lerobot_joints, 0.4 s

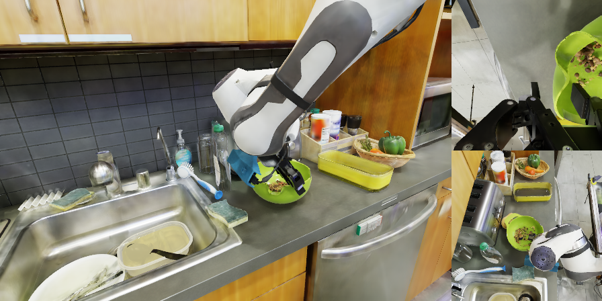R joints -75 -36 108 -129 9 120 125, 410 171 89, -8 -54 -84, 98 -19 3, 40. Camera -4 573 403, 85 -41 -34, -45 -89 -6
{"j1.pos": -75.2, "j2.pos": -36.3, "j3.pos": 107.9, "j4.pos": -129.2, "j5.pos": 9.2, "j6.pos": 119.7, "j7.pos": 124.7, "grip.pos": 47}

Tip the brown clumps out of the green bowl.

{"j1.pos": -75.2, "j2.pos": -36.7, "j3.pos": 108.3, "j4.pos": -131.2, "j5.pos": 9.8, "j6.pos": 123.1, "j7.pos": 124.4, "grip.pos": 46}
